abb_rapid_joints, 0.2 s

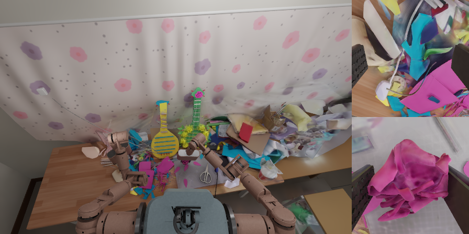R joints -36 101 45 -62 28 98 45, 478 -32 56, 15 9 -98, 3 -100 -9, 58. L joints -130 -107 85 -104 25 139 -30, 434 411 133, 4 -2 -100, 68 -74 4, 82. Camera -90 38 1279, 64 1 -77, 2 -100 0
T_ROB_R: MoveAbsJ [-36.5,101.1,45.3,-61.9,27.7,97.7,45.3], vmax, fine, tool0;
T_ROB_R: g_MoveTo 58.3;
T_ROB_L: MoveAbsJ [-129.6,-107.2,84.9,-104.5,24.7,139.0,-29.7], vmax, fine, tool0;
T_ROB_L: g_MoveTo 82.0;

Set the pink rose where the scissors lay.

T_ROB_R: MoveAbsJ [-40.4,97.1,42.2,-74.3,29.9,102.5,48.8], vmax, fine, tool0;
T_ROB_R: g_MoveTo 53.0;
